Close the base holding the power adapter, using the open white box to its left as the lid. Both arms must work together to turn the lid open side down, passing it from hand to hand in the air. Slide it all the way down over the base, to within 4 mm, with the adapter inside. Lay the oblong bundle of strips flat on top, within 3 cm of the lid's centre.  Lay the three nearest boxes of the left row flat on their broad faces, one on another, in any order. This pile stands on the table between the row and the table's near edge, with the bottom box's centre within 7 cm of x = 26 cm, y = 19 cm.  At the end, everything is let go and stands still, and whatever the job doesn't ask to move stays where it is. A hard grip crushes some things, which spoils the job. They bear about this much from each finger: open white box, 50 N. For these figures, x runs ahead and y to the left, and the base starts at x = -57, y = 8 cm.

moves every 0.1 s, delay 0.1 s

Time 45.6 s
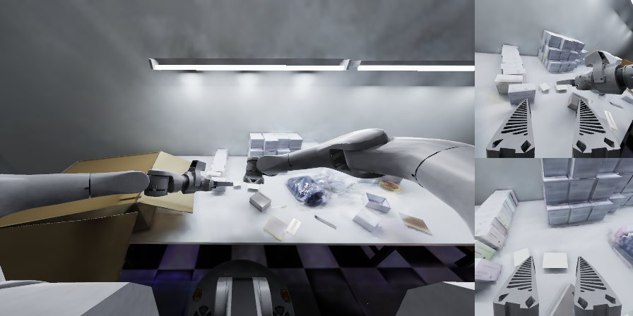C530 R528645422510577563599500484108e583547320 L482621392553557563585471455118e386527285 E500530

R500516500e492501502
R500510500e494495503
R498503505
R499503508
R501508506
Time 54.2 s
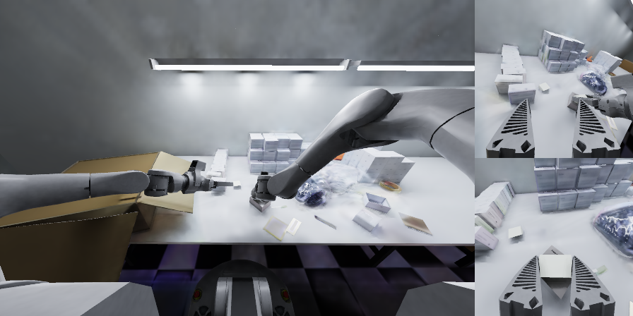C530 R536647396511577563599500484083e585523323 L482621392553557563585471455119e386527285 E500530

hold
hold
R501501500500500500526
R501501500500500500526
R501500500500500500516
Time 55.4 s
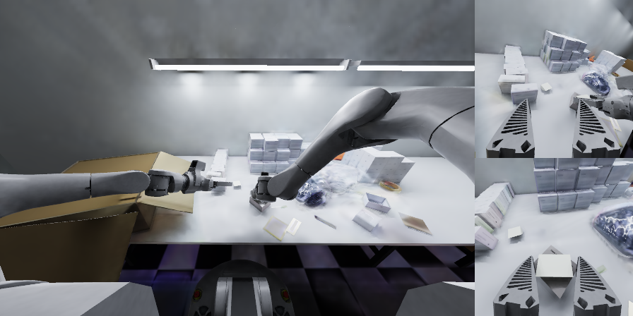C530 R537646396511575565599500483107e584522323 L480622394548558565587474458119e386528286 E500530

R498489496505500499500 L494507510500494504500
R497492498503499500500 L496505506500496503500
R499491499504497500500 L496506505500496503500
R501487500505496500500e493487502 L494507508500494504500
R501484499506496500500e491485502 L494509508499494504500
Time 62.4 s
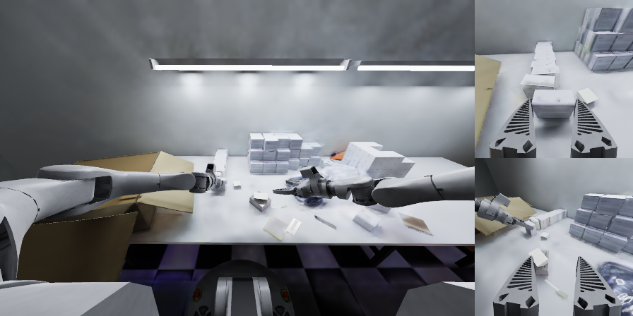C530 R560625391447555564577500564107e633527273 L470646425509565576599500489107e410542311 E500530

L500500501500500500504
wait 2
L500495497
L499491493
L499484487500502502500
L498480482500505505500
L497479477500509510500
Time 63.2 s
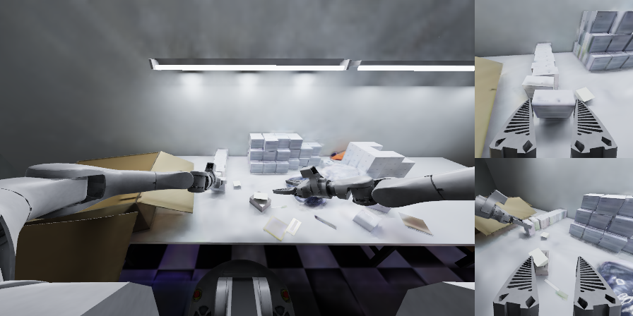C530 R560625391447555564577500564108e633527273 L470641420509565575599502485107e407538309 E500530

L496480474501512514500
L498485478502513516500
L499491483501513516500
L500495486501513515500
L500495488501513515500e497493498
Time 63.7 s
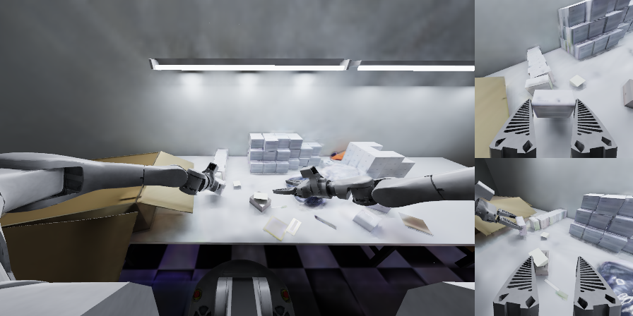C530 R560625391447555564577500564108e633527273 L469635410509566574589528465107e402531307 E500530

L501498489501514515500
L502500489501514515500
L502501489500514515500
L504499492501514515500
L505498493501514515500
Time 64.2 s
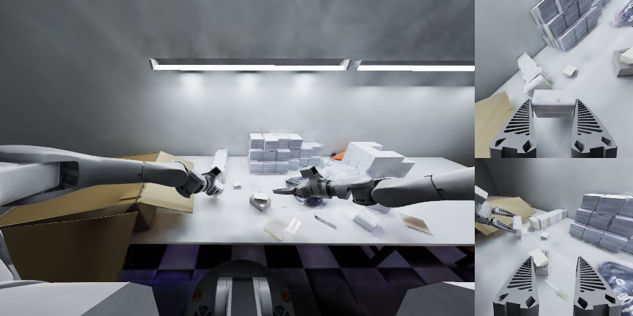C530 R560625391447555564577500564108e633527273 L469635405508568573568550446107e403528307 E500530

L506499492500514514500
L506499494501514514500
L506499494501514515500
L507500493501515515500
L507498494501515514500e507494506
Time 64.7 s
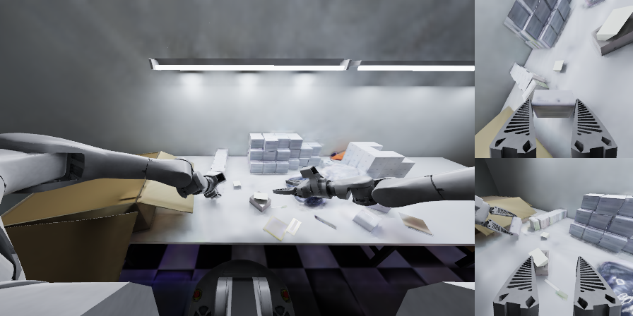C530 R560625391447555564577500564108e633527273 L471636401508569572538564434107e406523311 E500530

L506499494501515514500e507493506
L505501493500514514500
L506500494501514514500
L507497496502515514500
L507499495501515514500
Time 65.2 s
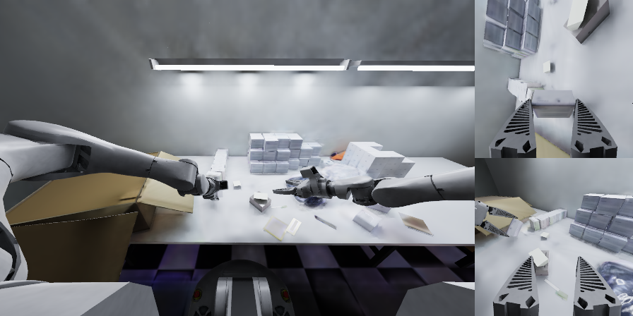C530 R560625391447555564577500564108e633527273 L473637398508571570504570429107e412518314 E500530

L507497497501515514500
L507497497501515514500
L507497497501515514500
L507497497501515514500
L507497497502516514500
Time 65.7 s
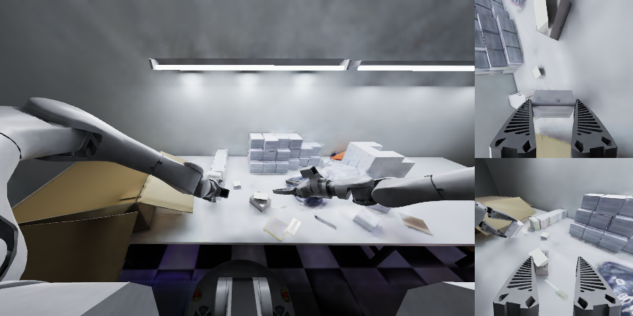C530 R560625391447555564577500564108e633527273 L474638395508573568465566434107e422510319 E500530

L507497497502516513500
L508498496501516513500
L508498496501516513500
L507498495501516513500
L506499494500516513500
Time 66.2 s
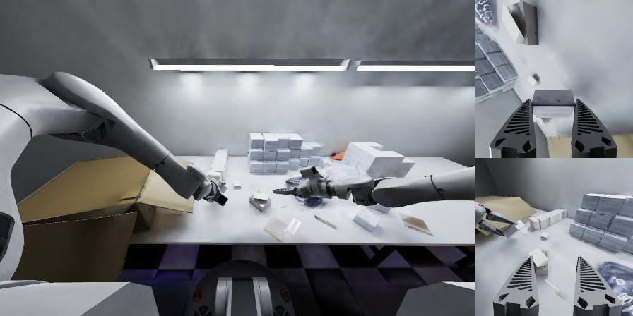C530 R560625391447555564577500564108e633527273 L475639393508573567435555448107e434502321 E500530

L506500494500516514500
L506502495501516514500
L506504494501516513500e524494501
L504507493500516513500e522496501
L502509492500516513500
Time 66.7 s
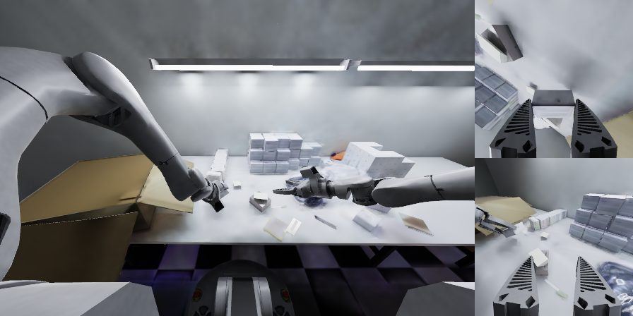C530 R560625391447555564577500564108e633527273 L476640391508574566414539467107e446498322 E500530

L502509494500516513500
L503508496500516513500
L502509498500516514500
L500510498500516514500
L500511499501516513500e520507500
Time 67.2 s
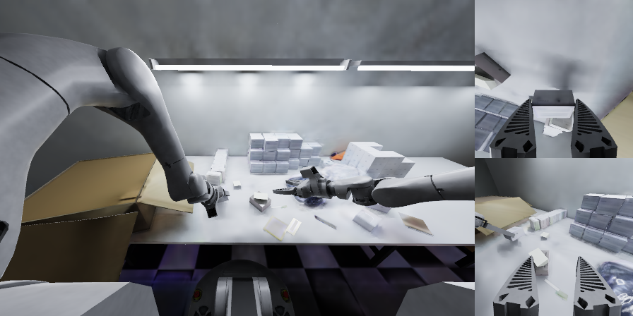C530 R560625391447555564577500564108e633527273 L476645389509576564402518492107e459498321 E500530

L499513499501516513500e516509500
L497516498500512510500
L498516497499509507500
L499512498499506505500
L500510498499503503500
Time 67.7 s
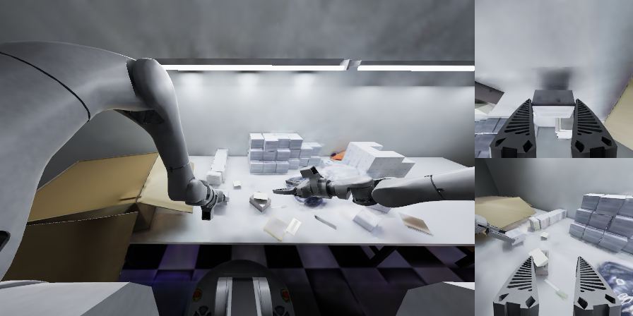C530 R560625391447555564577500564108e633527273 L476650389509577564401503511107e465502321 E500530

L500509498e490508504
L499509497e486508505
L498509497
L499507498
L501506498
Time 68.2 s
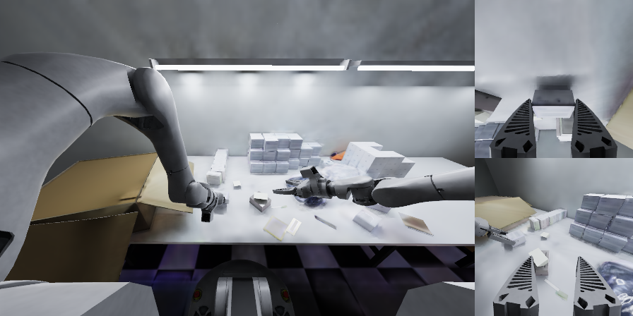C530 R560625391447555564577500564108e633527273 L475653389509577563401501512107e463504323 E500530

L501506499e489506503
L501505499e487506504
L498504498
L499503498
L501502498
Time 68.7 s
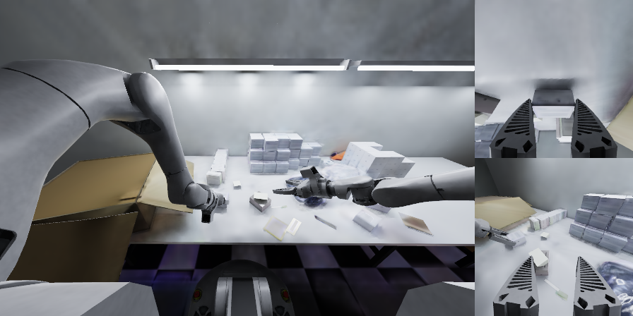C530 R560625391447555564577500564108e633527273 L475654389509577563401501512107e460506323 E500530

L502502498
L502502498
L501502498
hold
hold
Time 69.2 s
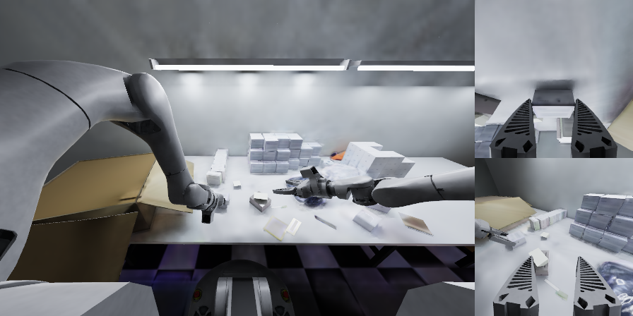C530 R560625391447555564577500564108e633527273 L476655389509577563401501512107e460506323 E500530

hold
hold
L500500500500500500514
L500500500500500500514
L500500500500500500510
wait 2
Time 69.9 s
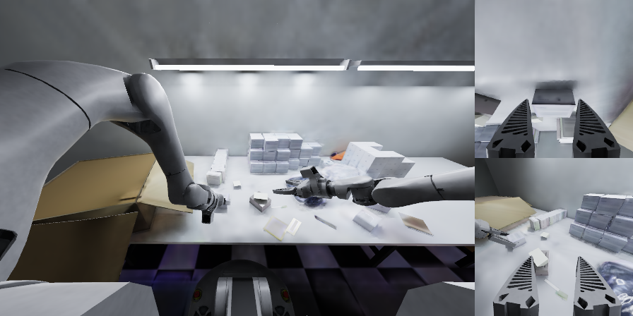C530 R560625391447555564577500564108e633527273 L476655389509577563401501512118e460504323 E500530

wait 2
L499492496
L499484492
L496472502
L493466513502501500500e481472494
L490469524503502499500e477478495
L486477529503501499500
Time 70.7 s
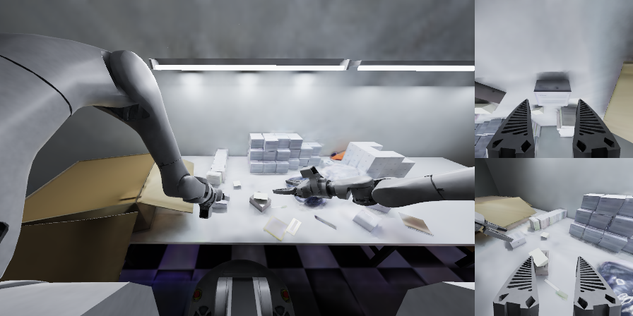C530 R560625391447555564577500564108e633527273 L474643391511576564401502514118e456497321 E500530

L487482529
L488486530502501500500
L486489533503502500500e476501500
L484490536503502500500e472504501
L485496523
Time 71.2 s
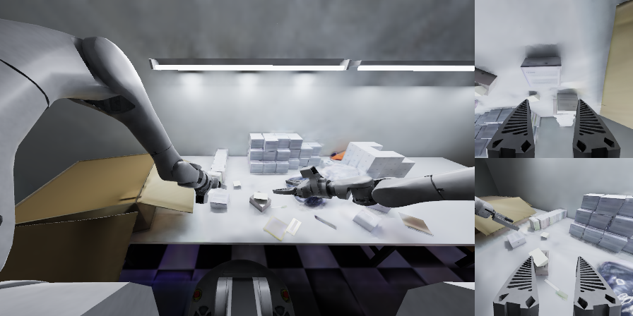C530 R560625391447555564577500564108e633527273 L468636407513573567402501518118e448495321 E500530

L489498522501500500500
L491499528502502499500e481512502
L488499533e476515502
L484503521501499500500
L487504517
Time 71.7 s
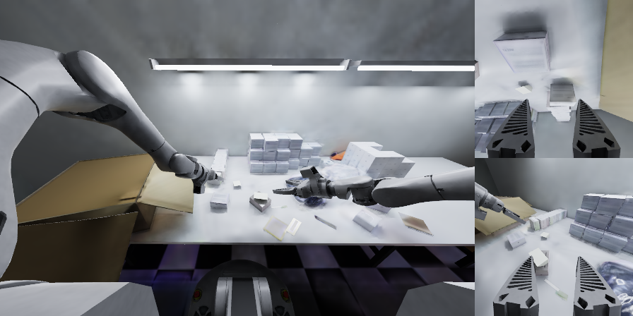C530 R560625391447555564577500564108e633527273 L463635419514571569402501519118e440499321 E500530

L492504517501501500500
L494503517e483513501
L495504512e479513500
L487506509
L490505506500500500500
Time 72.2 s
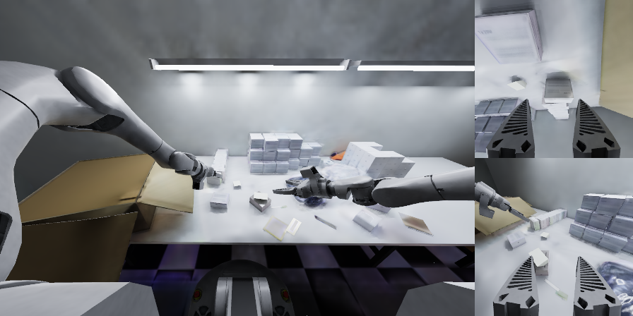C530 R560625391447555564577500564108e633527273 L460636427515570570402501520118e435504322 E500530

L497502506
L497502505e489508499
L497502505e488508499
L492505504
L494505504
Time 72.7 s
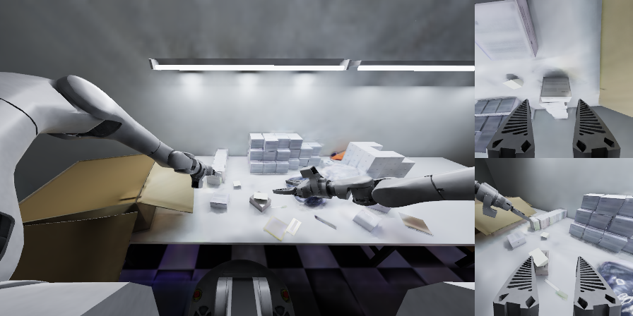C530 R560625391447555564577500564108e633527273 L459636430515569571402501521118e432506322 E500530

L498502503
hold
Le495503499
Le495503499
L496503499
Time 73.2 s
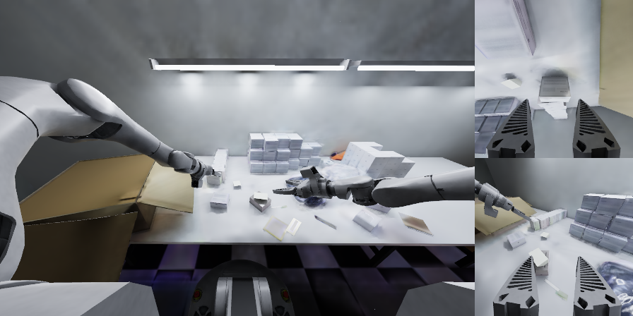C530 R560625391447555564577500564108e633527273 L459636431516569570402501521118e431507322 E500530

L498502500
hold
hold
hold
hold
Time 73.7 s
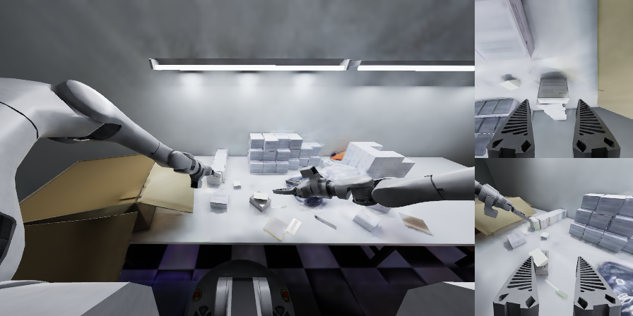C530 R560625391447555564577500564108e633527273 L459637430515570570402501520118e431509322 E500530

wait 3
L501507508
L502513515
L504516512
L504515509
L504513508
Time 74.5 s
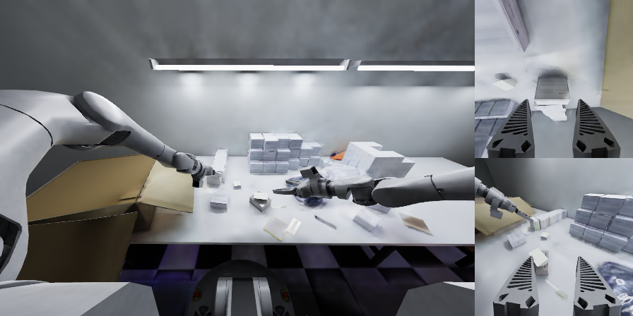C530 R560625391447555564577500564108e633527273 L459640436515569571402500521118e434513323 E500530

L504511506
L503509504
L503506503
L503505503
L503505503
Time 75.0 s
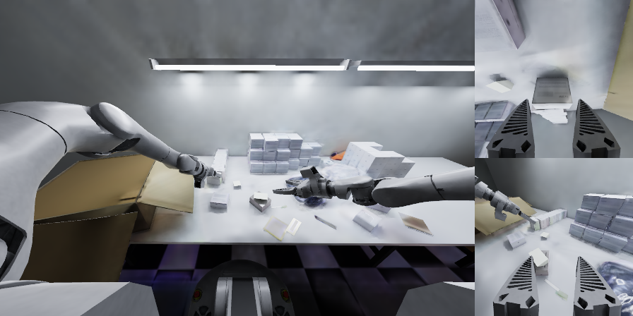C530 R560625391447555564577500564108e633527273 L460644439515569571402500521118e437518324 E500530

L503506503
L503506503
L503505502
L502503501500500499494
L502502500500500499494
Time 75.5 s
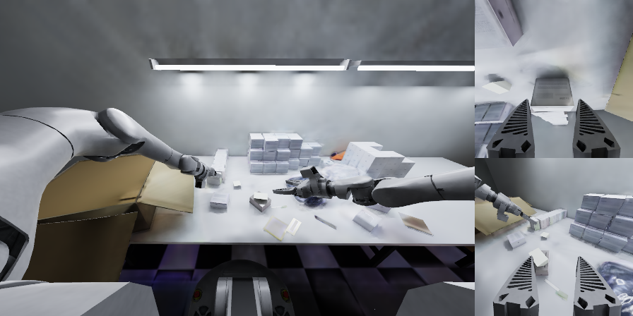C530 R560625391447555564577500564108e633527273 L460646440515569570402500521117e439521325 E500530

L502501500500500499488
L502499501500500499488
L501499501500500499488
L501499501500500500488
L501500500500500500494
